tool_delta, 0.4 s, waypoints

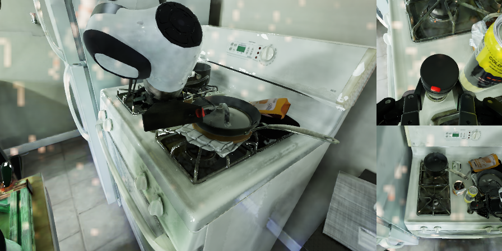R -89 260 508, -23 71 66, 94 0 34, 41. Camera 341, 2 53 85, 100 -4 0

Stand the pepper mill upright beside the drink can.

R501500498500500500523
